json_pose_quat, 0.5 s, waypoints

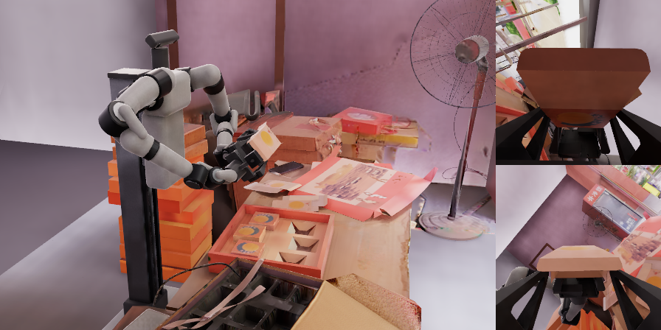R 376 -104 271, 32 89 33, 63 7 -77, 89. L 375 -21 278, 71 -46 53, -63 -7 77, 80. Camera 906 -1661 824, -32 88 -34, 94 34 0
{"right": {"position": [0.376, -0.104, 0.271], "rotation": [0.726, -0.572, -0.076, -0.373], "gripper": 0.089}, "left": {"position": [0.375, -0.021, 0.278], "rotation": [0.668, 0.463, 0.136, 0.567], "gripper": 0.080}}

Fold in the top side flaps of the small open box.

{"right": {"position": [0.377, -0.100, 0.273], "rotation": [0.727, -0.570, -0.078, -0.374], "gripper": 0.076}, "left": {"rotation": [0.667, 0.464, 0.135, 0.567], "gripper": 0.077}}
